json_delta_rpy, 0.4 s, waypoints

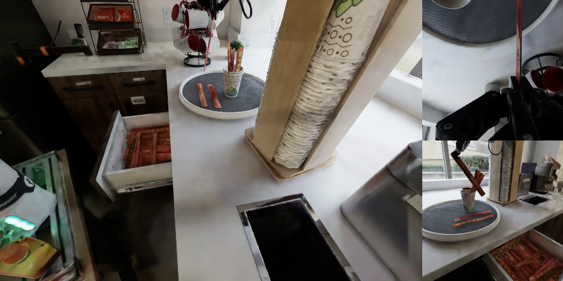R 782 111 321, 46 36 -81, -58 81 3, 4. Camera 282 -508 416, 46 57 -68, 79 -62 1

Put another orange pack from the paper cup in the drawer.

{"arm": {"position": {"x": -150.9, "y": -11.1, "z": -94.5}, "rotation": {"roll": -11.9, "pitch": 9.8, "yaw": 9.1}, "grip": 0.01}}
